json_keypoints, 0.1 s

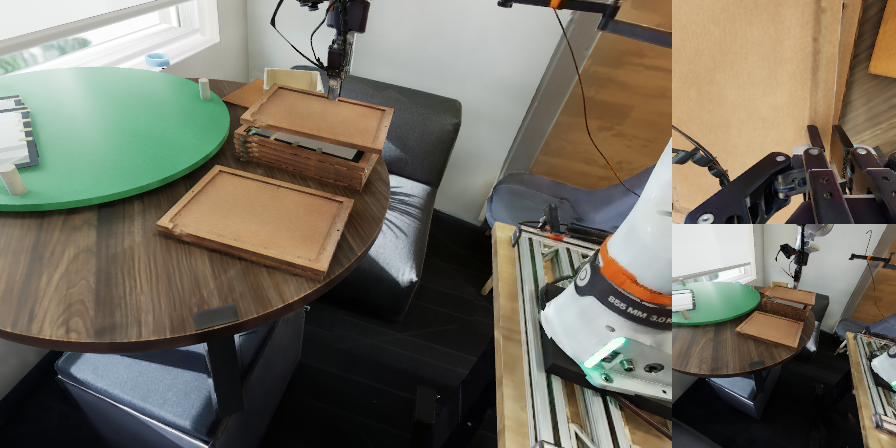R 535 -215 101, -4 29 -96, 14 -95 -29, 14. Camera 295 485 391, 21 -74 -65, -93 -36 12
{"arm": {"points": [539.7, -248.9, 215.5, 533.0, -198.7, 105.5, 537.6, -230.6, 95.8]}}

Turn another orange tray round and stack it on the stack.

{"arm": {"points": [541.9, -253.8, 198.7, 539.9, -207.8, 87.4, 540.8, -227.0, 81.3]}}
